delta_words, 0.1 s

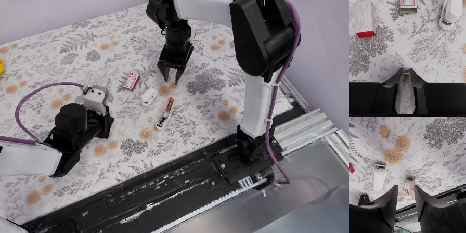R -8 601 463, 0 100 2, 95 1 -32, 31. L -209 668 354, 28 49 83, 95 0 -32, 11. Camera 690, 0 88 47, 100 0 0

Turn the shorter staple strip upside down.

R right 0 open 1 L right 8 up 8 away 11 tipnear 11 cw 1 tipleft 4 close 7
